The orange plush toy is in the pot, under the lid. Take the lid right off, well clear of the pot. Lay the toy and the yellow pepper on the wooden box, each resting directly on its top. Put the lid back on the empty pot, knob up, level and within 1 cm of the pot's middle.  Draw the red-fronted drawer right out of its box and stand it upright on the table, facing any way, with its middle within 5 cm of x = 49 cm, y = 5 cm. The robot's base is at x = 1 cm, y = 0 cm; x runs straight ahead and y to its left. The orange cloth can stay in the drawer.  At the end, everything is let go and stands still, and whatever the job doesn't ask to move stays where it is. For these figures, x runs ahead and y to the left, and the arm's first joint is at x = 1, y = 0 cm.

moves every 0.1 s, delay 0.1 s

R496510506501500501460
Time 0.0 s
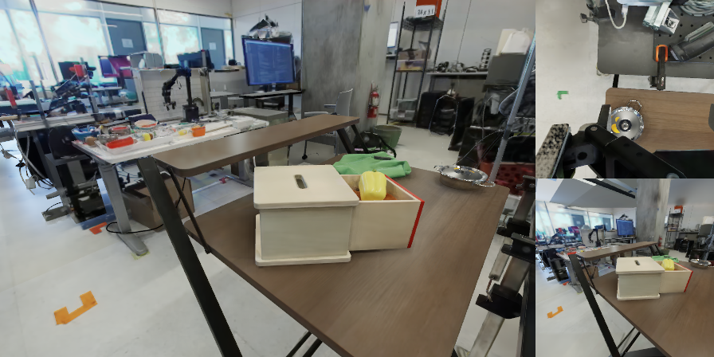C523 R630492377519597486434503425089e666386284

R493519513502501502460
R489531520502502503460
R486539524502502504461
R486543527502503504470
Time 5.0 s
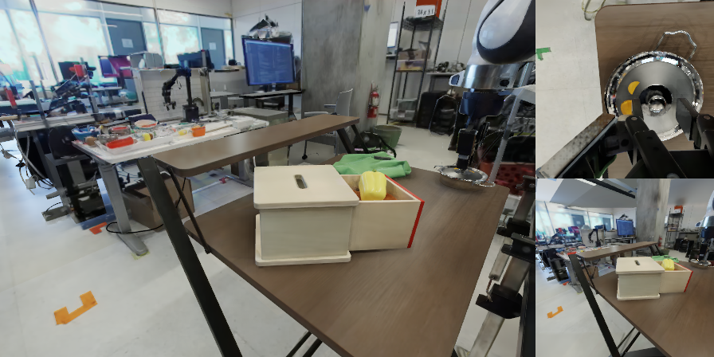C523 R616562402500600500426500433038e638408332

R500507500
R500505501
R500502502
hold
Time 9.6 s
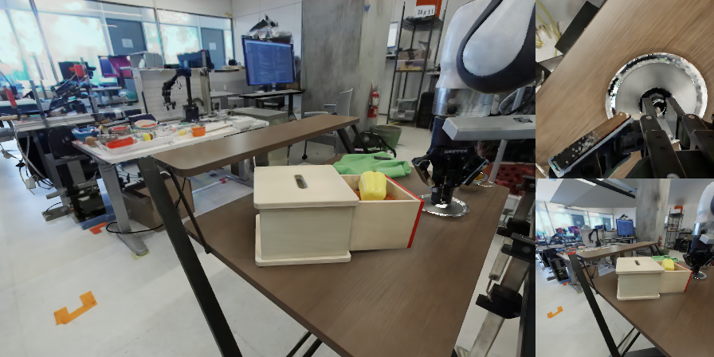C523 R586571374502600499400503507017e616411320

R497502502501503502490
R497501502501503502490
R497501501501502502490
R498501501501502502490
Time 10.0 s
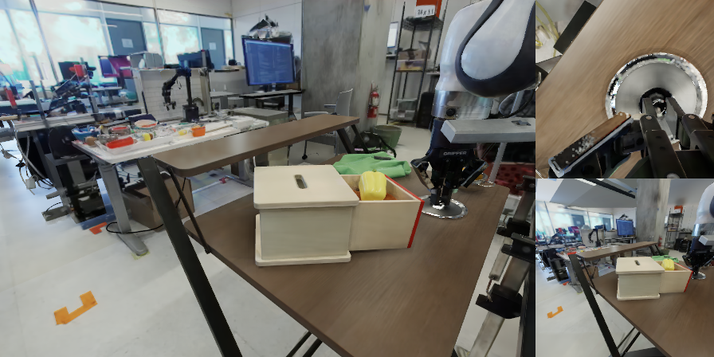C523 R586571374502600499400502508017e616412320

R498501501
hold
hold
hold
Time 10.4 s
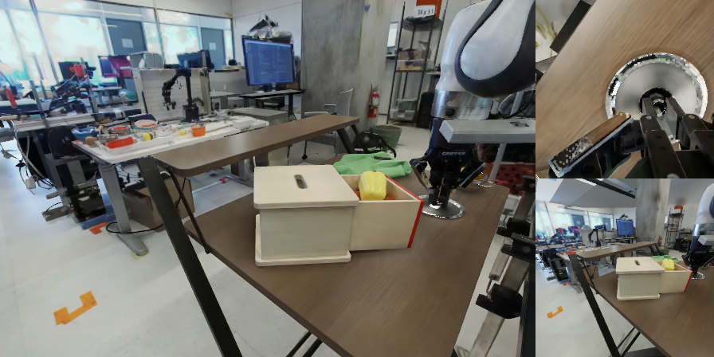C523 R585572375501600500401501510017e616412321

hold
R501500498
R501500498
R502500498500500500517
R502500498500500500517
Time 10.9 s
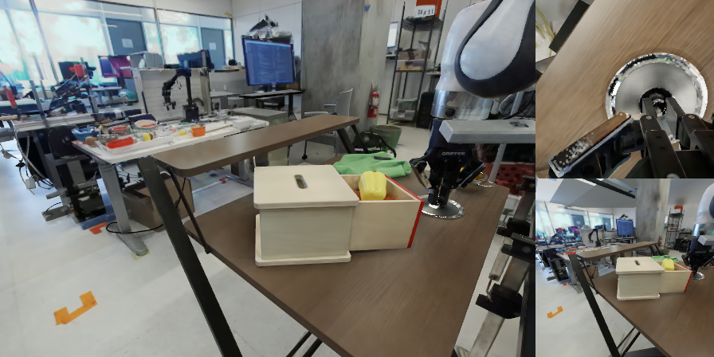C523 R585572375500600500401500510017e616412321

R502500498500500500517
R501500499500500500509
hold
hold
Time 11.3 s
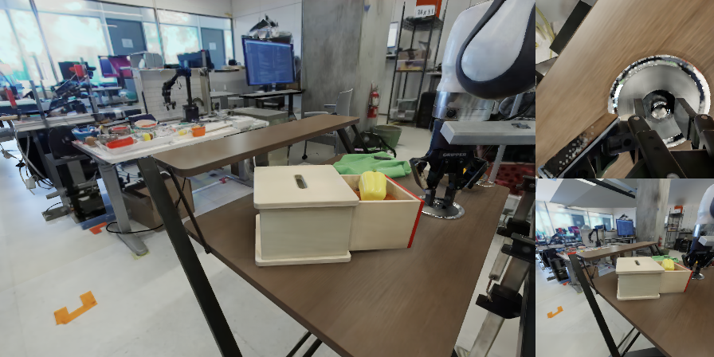C523 R586572374500600500401500510034e616412321

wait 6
R501485501500504500500
R501471501500508500500
R511455510500516500518
R522444515499522500518
R531450519498522500516
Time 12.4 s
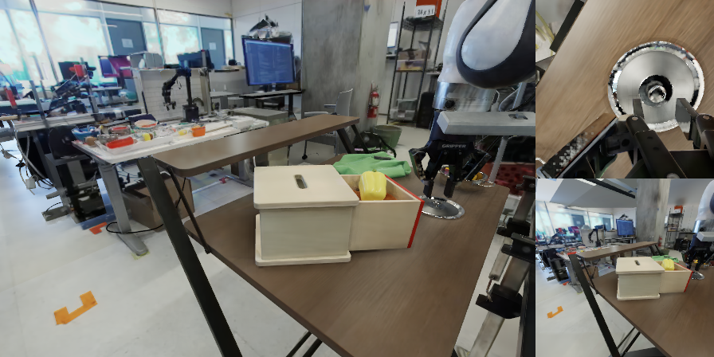C523 R586567378500600502402499520041e618409319

R536461521497520500507
R539473521497518499500
R530484514497513499500
R529489516498513499500
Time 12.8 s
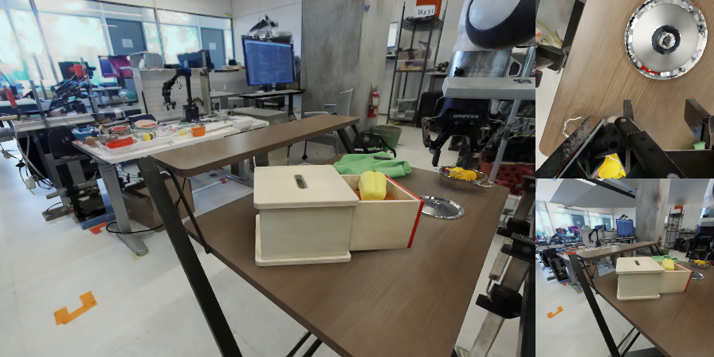C523 R596556386499600502408499539053e625403316

R529491519498515499500
R532491524498517499500
R524492520498513500500
R522494521498513500500
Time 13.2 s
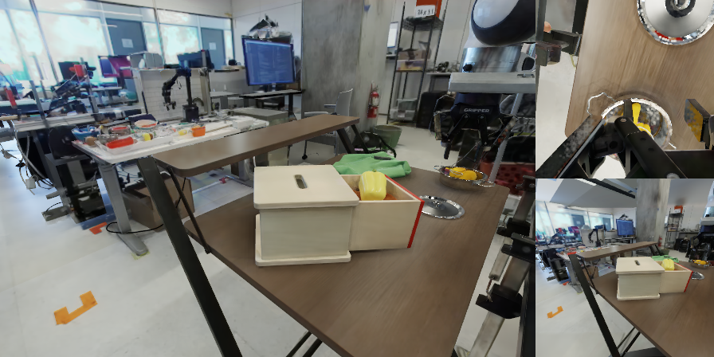C523 R606554392500600502414499552053e627403318

R518497520498513500500
R517500520497512500500
R515502519497511499500
R511503516498509499500
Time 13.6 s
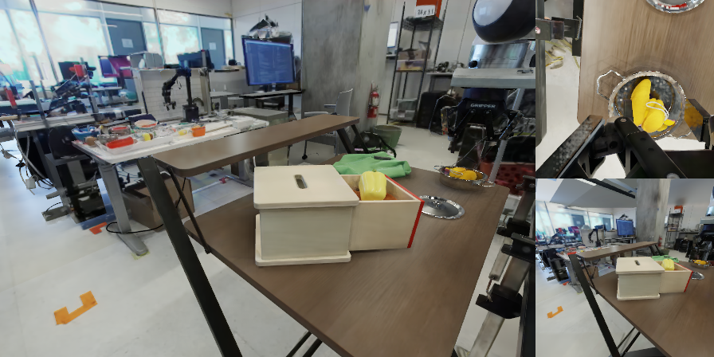C523 R612553397499600501421498562053e629403320

R507508513498507499500
R503511509498506499500
R502512508498505499500
R501513507498505499500
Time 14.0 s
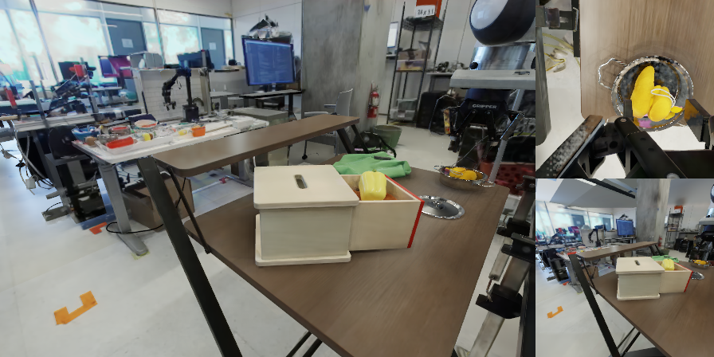C523 R616554400499600501426499567053e629404322

R500513508499504499500
R499512508499504499500
R498511508499504499500
R497509508499503499500
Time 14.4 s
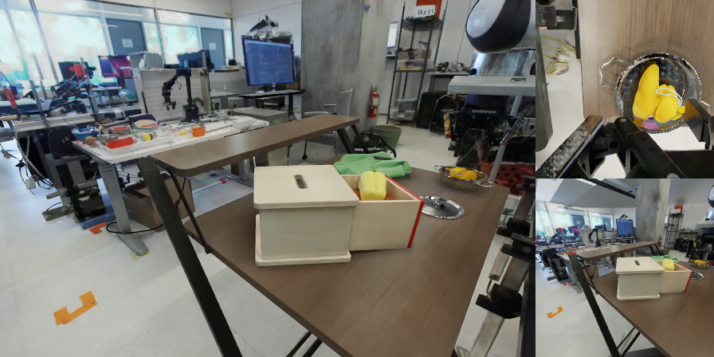C523 R617557400500600500428500569053e628406323

R497506508
R496504507
R496503506
R496503506
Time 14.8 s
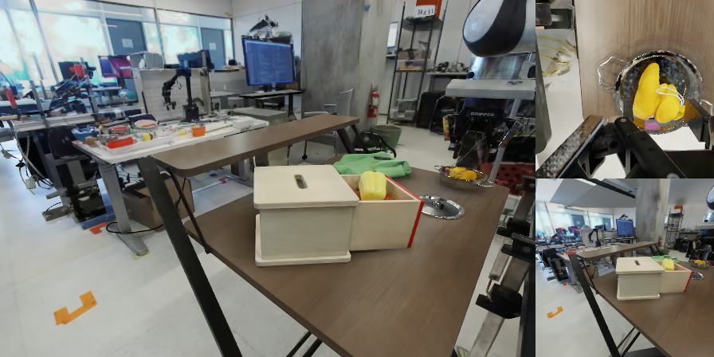C523 R617558401500600500429500570053e627407324

R496503505
R497503504
R498502502
hold
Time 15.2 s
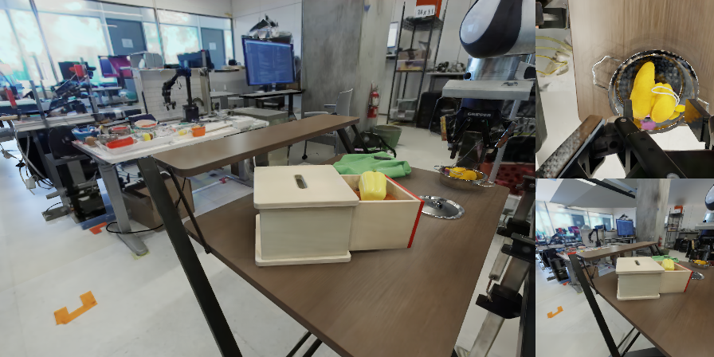C523 R616559402500600500429500571053e627408325

hold
hold
hold
hold
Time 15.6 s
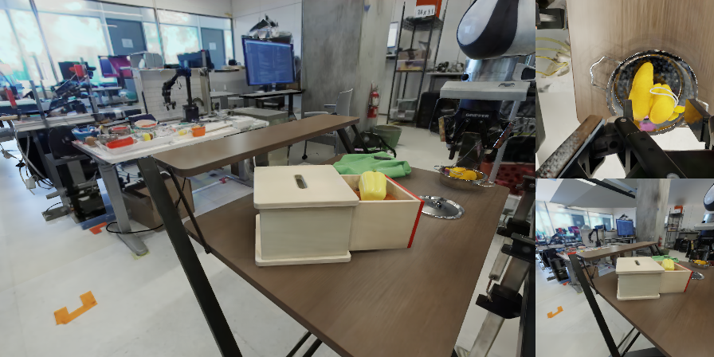C523 R616559402500600499430501571053e626409326

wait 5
R499508499501499500500
R499515500501498501500
R499518500
R500521502
R501521505503498500500
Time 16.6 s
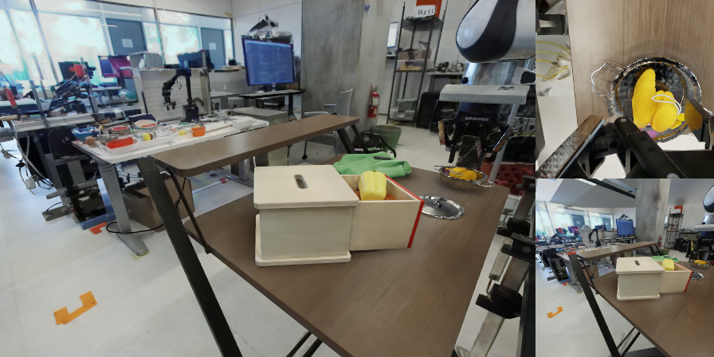C523 R615562401500600498430501571053e626409327

R501519506503498500500
R500516507503498500500
R501514506502498500500
R501514506502498500500
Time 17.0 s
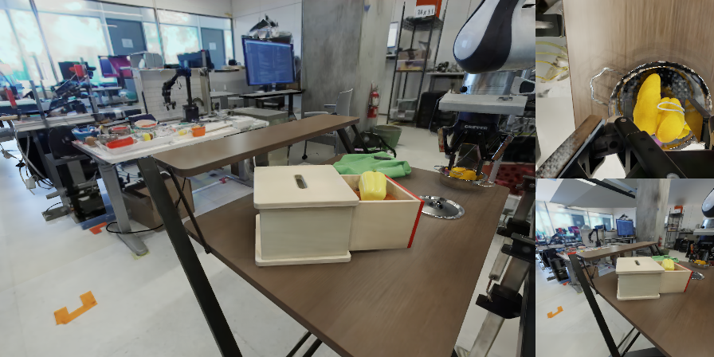C523 R615566401500600498430501571053e625412329

R501514505502498499500
R501514505502498499500
R501512505502498500500
R500509505502498500500
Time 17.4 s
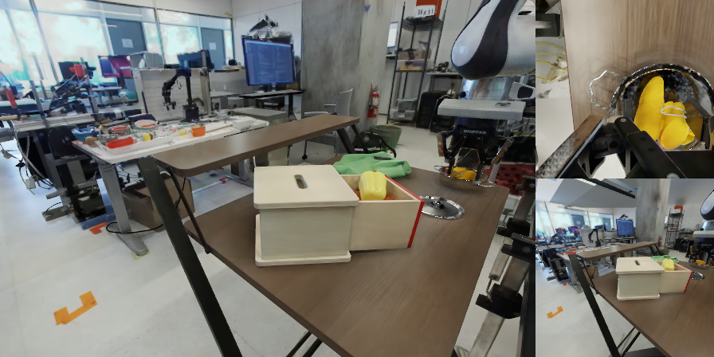C523 R616569400500600498430502571053e624414330

R501506506502498500500
R501505506503498500500
R501504506503498500500
R501504505503498500500
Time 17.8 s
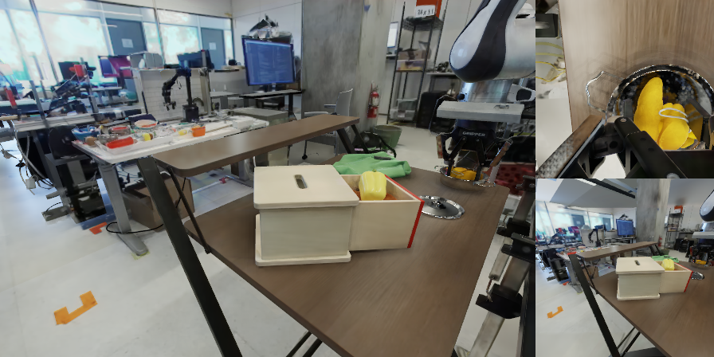C523 R615569401500600498430502571053e624414331

R501504504
R501503502
R500502501
hold
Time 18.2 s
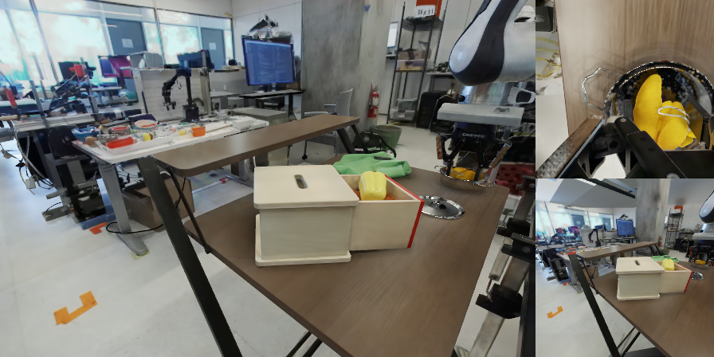C523 R616571401500600500429500570053e624415331

hold
hold
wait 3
R500499500499500500460
R500499500499500500460
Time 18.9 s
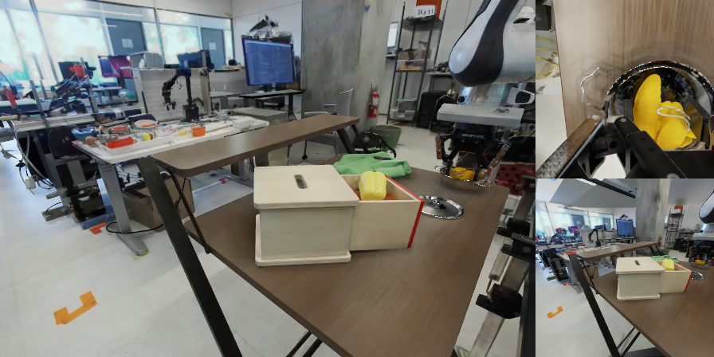C523 R616571402500600500429500570051e623415331

R500499500499500500460
R500500499499500500460
R500500499499500500460
R500500499499500500460
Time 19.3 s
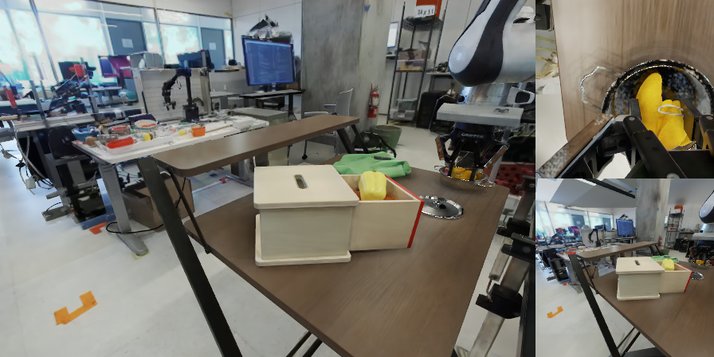C523 R616571402500600500429500570041e624415331

hold
hold
hold
hold
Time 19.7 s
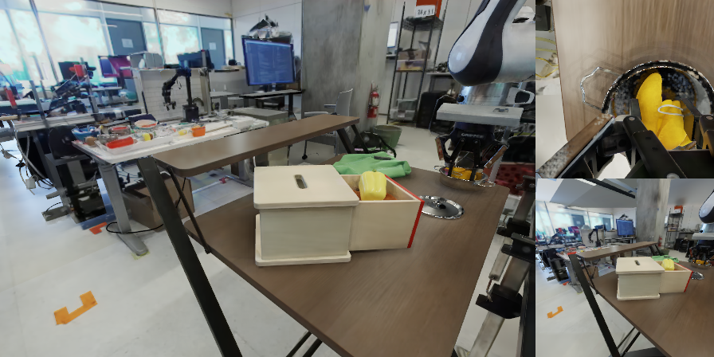C523 R616571402500600500429500570041e624415331

R502487496499499499490
R504475493497499499490
R499456493498500499490
R493438493500500500490
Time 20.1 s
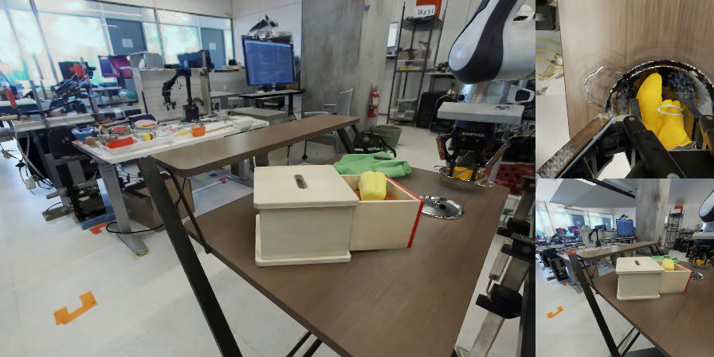C523 R616569402501600498428502569041e624414330

R476431487502498500490
R463432477502495501490
R457447468502494501490
R457463464501494501490
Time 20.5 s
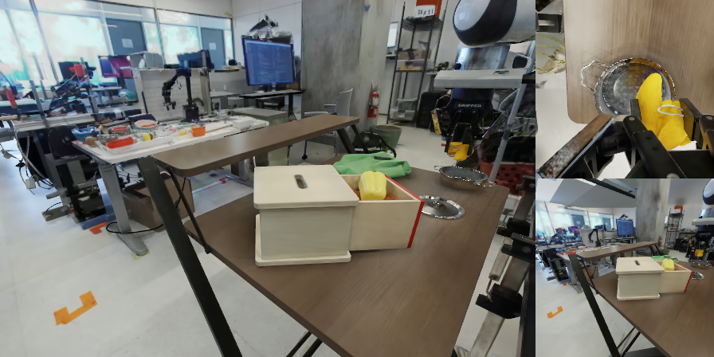C523 R609552402500600499425501566041e626406321

R461475464500494500490
R475485472500496499490
R476486475500496499490
R474486476501495499490
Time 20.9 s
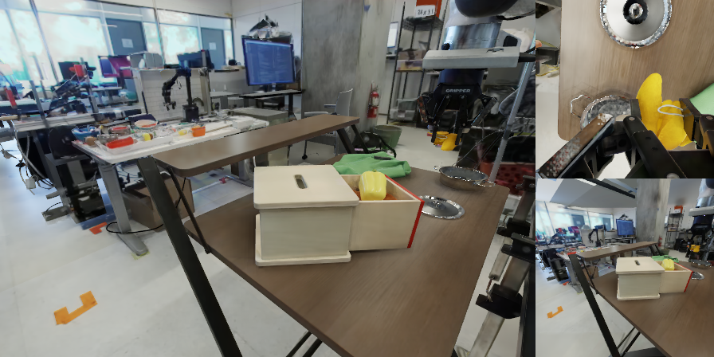C523 R595545395499600499420500560041e627401314

R468483474501495499490
R472484477501496499490
R469484476500496500490
R467484477500495500490
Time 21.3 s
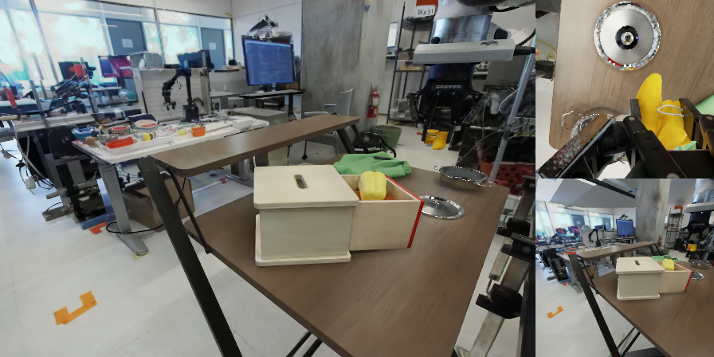C523 R586542389500600500416500554041e626400310

R463483476500495500490
R468485480501496500490
R466486480501496500490
R465486479501495499490
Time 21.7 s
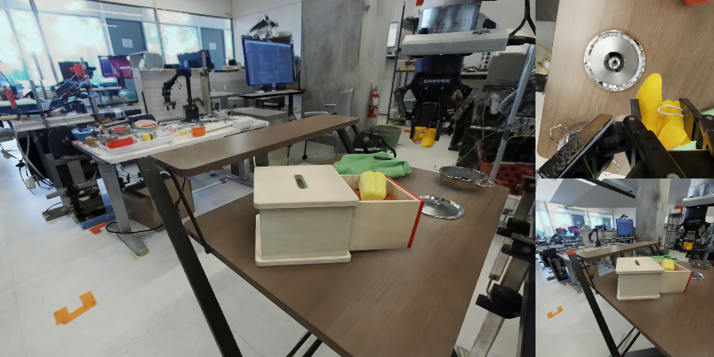C523 R576539384500600499413500548041e626399307

R461486477500494499490
R467487481500496499490
R465488481501496500490
R464490481501495500490
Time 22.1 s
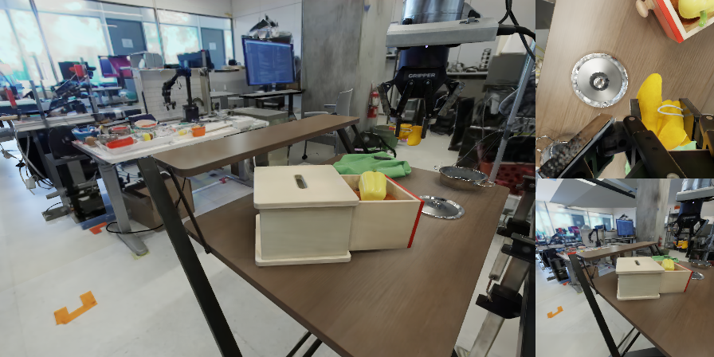C523 R565536378500600499409500542041e624399305

R460491479501494499490
R467493482501496499490
R465495482501496499490
R463497483501495498490
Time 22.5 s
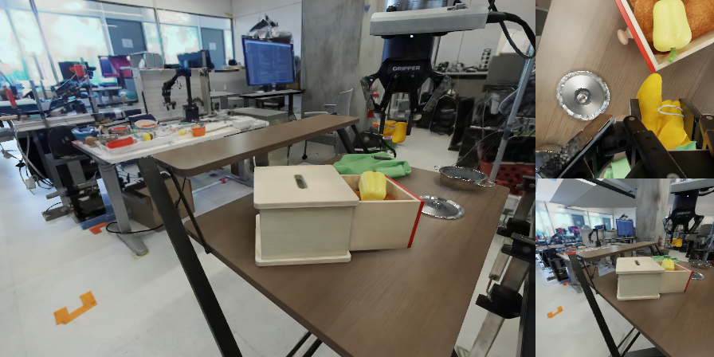C523 R555533372499600499407499536041e623399303

R459498481502494498490
R465499485502496498490
R463500484502496498490
R462501484502496498490
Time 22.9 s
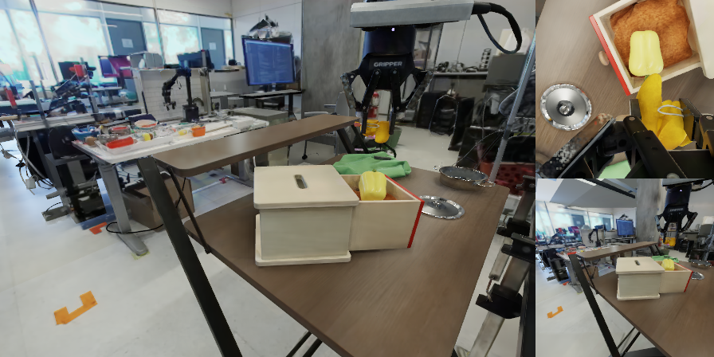C523 R544531367499600498404499529041e620401302

R457501482502495498490
R464501485502496498490
R462502484502496498490
R461503484502495498490
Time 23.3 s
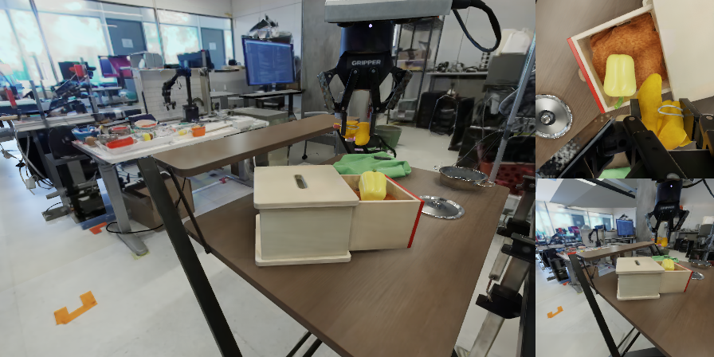C523 R534530362499600498403499523041e615403301

R456503482502494499490
R463503485502496499490
R462504484502495498490
R460504484502495498490
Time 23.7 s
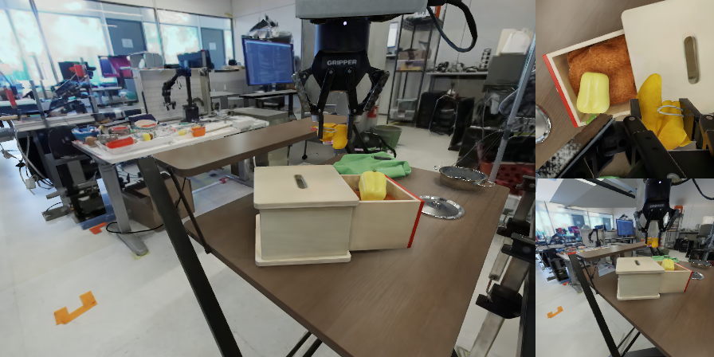C523 R523530357499600498401499517041e611406300

R455504482502494498490
R462505485502495499490
R464513486502496499490
R467519487502497499490
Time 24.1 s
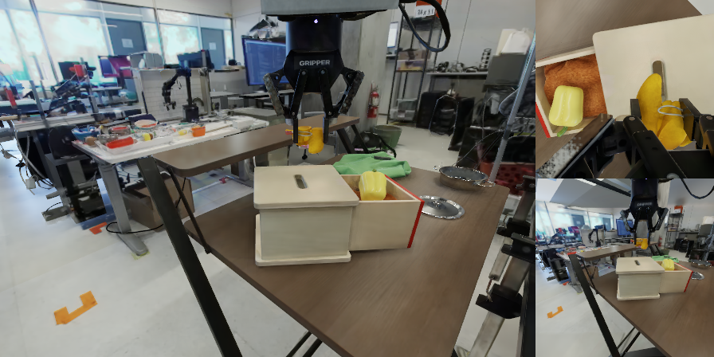C523 R512530351499600498401499510041e606411300

R469522488502497498490
R471521489502498498490
R475518490502498499490
R481517493
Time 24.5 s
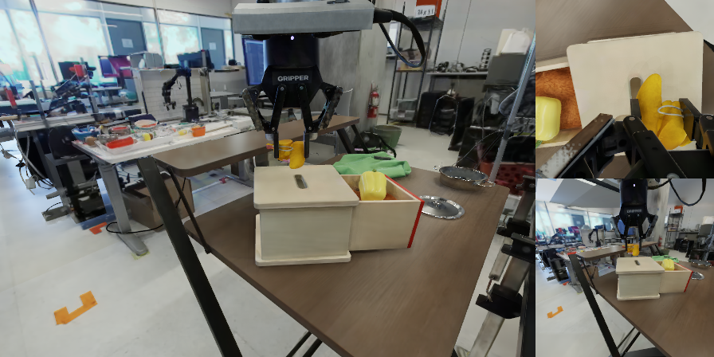C523 R505535348500600498400500506041e601416300

R486515495
R490514496
R491513496
R491512496
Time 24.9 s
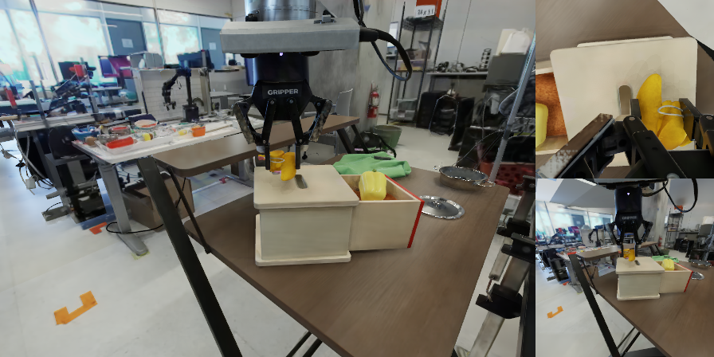C523 R502539347500600498400500505041e598420300

R491512495
R491513495
R491510496
R492508496
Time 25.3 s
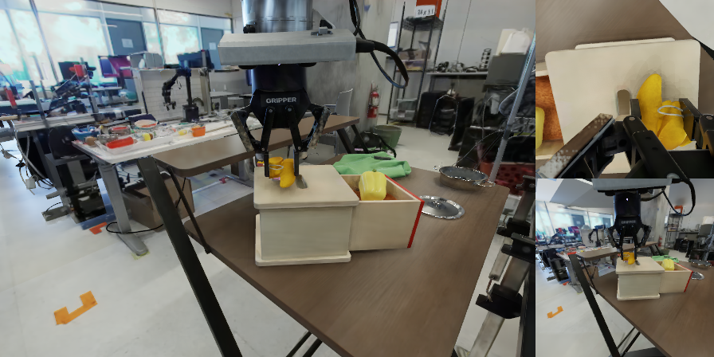C523 R502542347501600498400501504041e597422300

R492505497
R492504497
R492503497
R492503497
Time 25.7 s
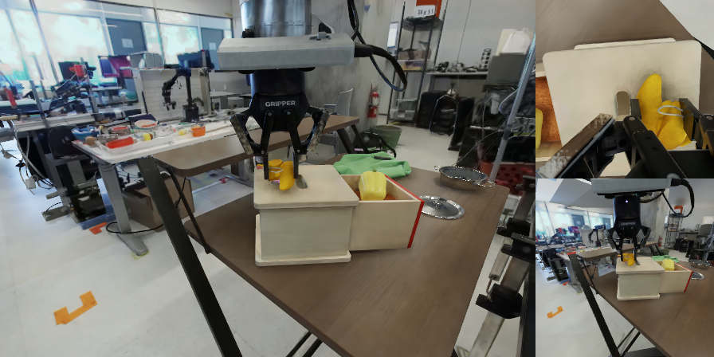C523 R501542347501600498400501504041e596422300

R493503497
R496503498
R498502499
hold
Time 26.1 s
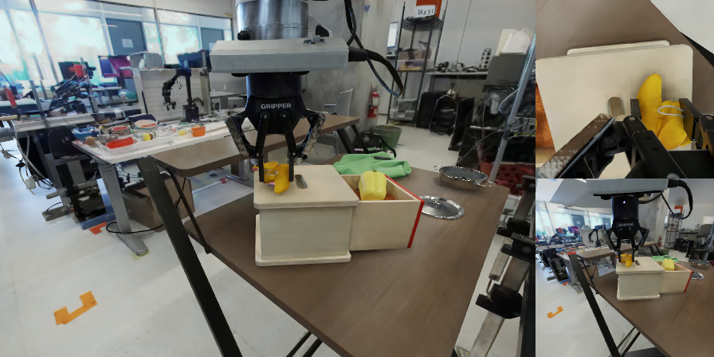C523 R500543346500600499400500506041e596423300

hold
hold
hold
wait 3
R501500501500500500518
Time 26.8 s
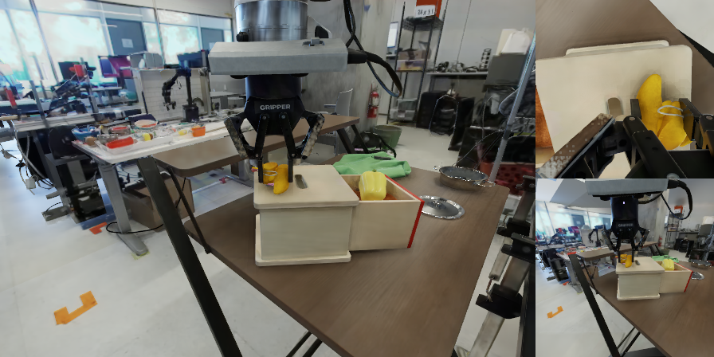C523 R499543346500600500400500506041e596423300

R501500501500500500518
R501500501500500500518
R501500501500500500512
hold
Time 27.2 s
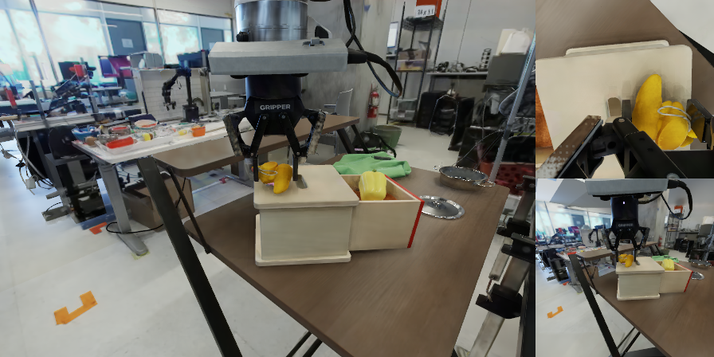C523 R499543346500600500400500506057e596423300

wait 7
R503487499500500499500
R504474498499500498500
R519461501499501499489
R534452503500502501489
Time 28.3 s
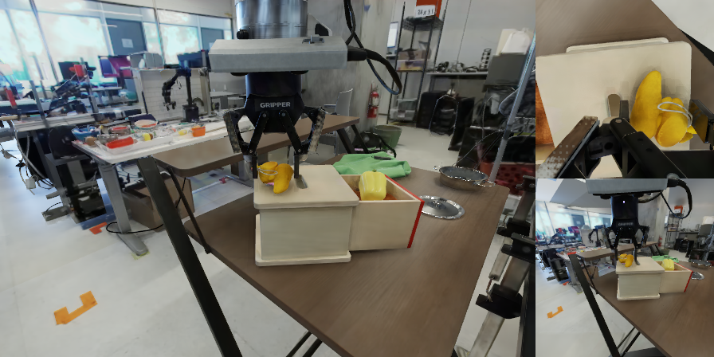C523 R499542347500600500400500506057e597422300

R548461504500503502491
R559475501499503502500
R563488499499503503500
R551495496499501503500
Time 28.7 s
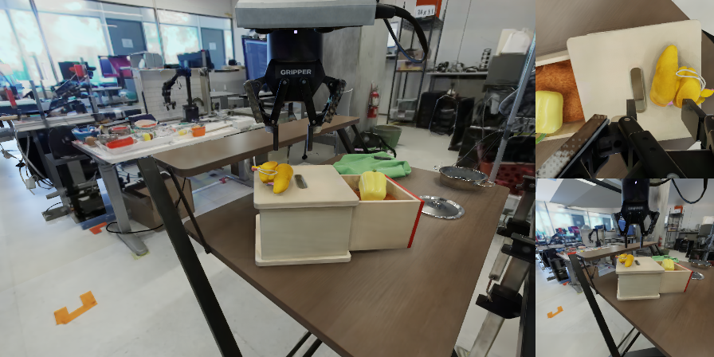C523 R508532351498600501401498510047e603413299

R550499496499501503500
R551499497499501504500
R554499499499501505500
R547496498499501504500
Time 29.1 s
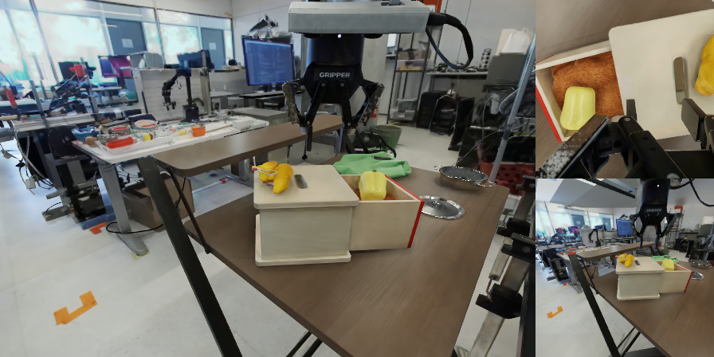C523 R521534353496600502401495513047e610406299

R546498497498501504500
R542500496498501505500
R539502496498501505500
R536502496498501505500
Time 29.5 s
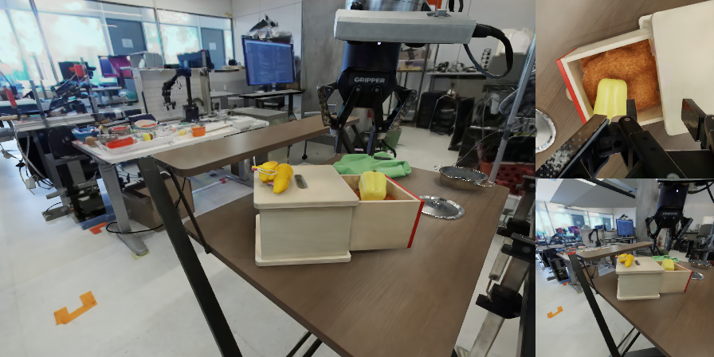C523 R533536354493600503402493516047e616402299

R530501496499501504500
R520497495499500503500
R514498494498500503500
R509500494498499503500
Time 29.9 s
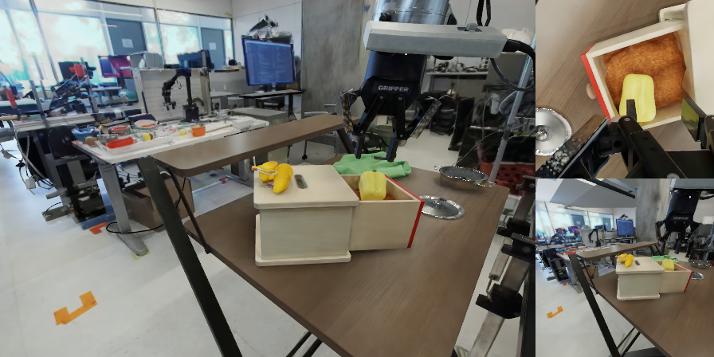C523 R540539355491600504402491518047e619400300

R508502495498499503500
R507503495499499503500
R505504495499500503500
R504505495498500503500
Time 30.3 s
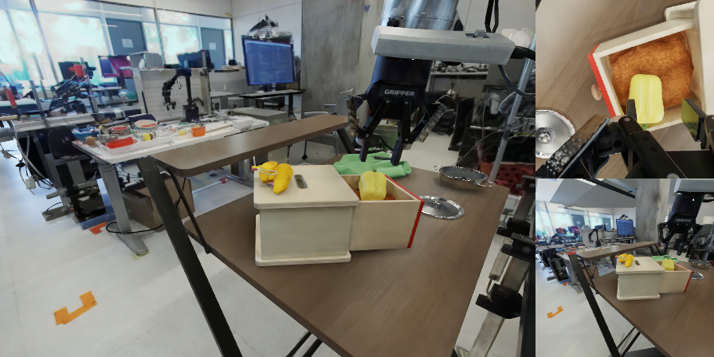C523 R542541355490599504402489518047e619400300

R504506495498500503500
R503504496
R502502497
R500501497
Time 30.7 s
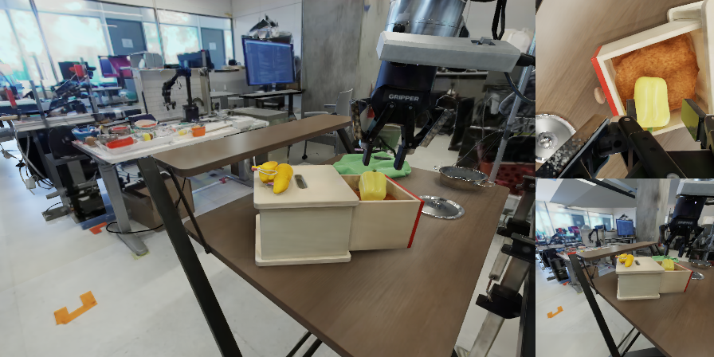C523 R544542355489599503403488519047e619400300

R499500497
R500499497
R500499498
hold
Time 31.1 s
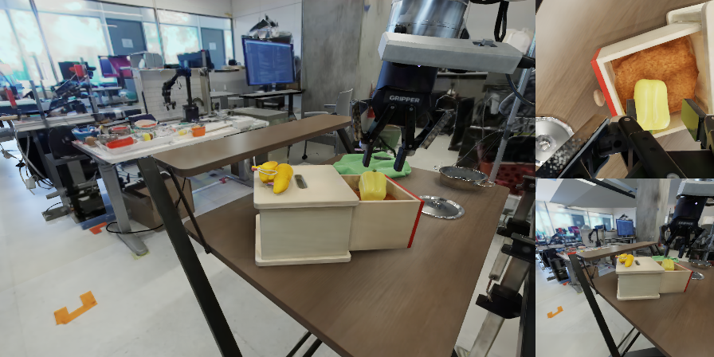C523 R543543354488599502403487519047e619400301

R501498499
R501498499
R501498499
R501498499
R500498499
R500498499
R500498499
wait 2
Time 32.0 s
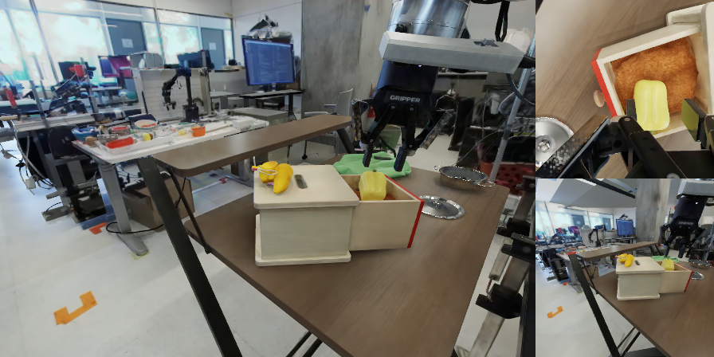C523 R543543354487599502403487518047e620400301

hold
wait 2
R498511501500498500500
R496520502501496500500
R494527504501496500500
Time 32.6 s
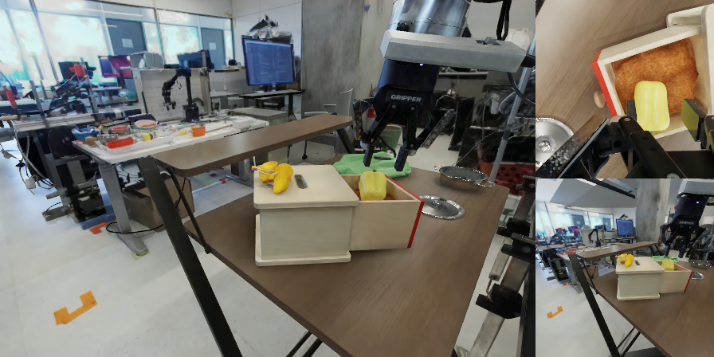C523 R543543353487599502402487518047e620400301

R494527506501497500500
R494527507
R493524507
R491522507
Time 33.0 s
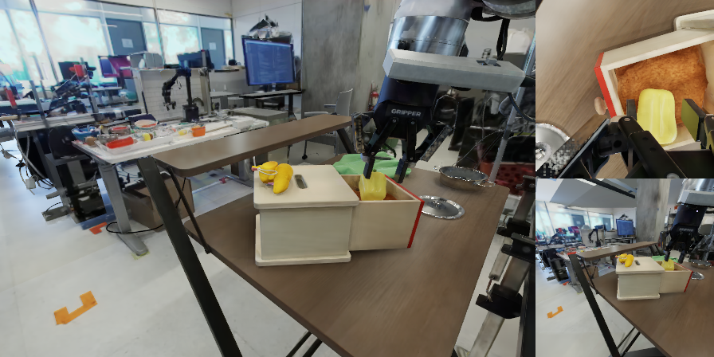C523 R544548353487599502402487515047e617402302

R490519508
R490518507
R491518507
R492518507
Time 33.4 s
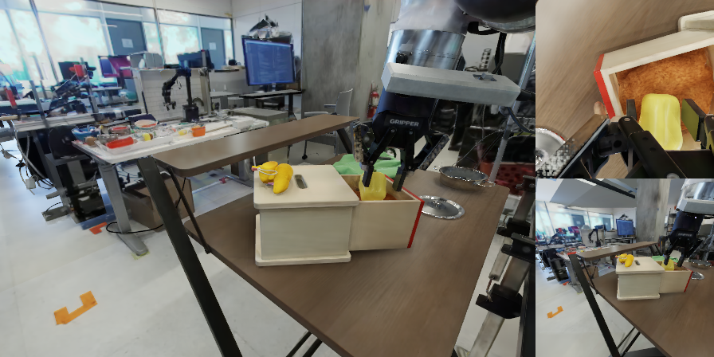C523 R544551353487599502402487515047e615404304

R492518507500499499500
R492515507
R492513507
R493511507
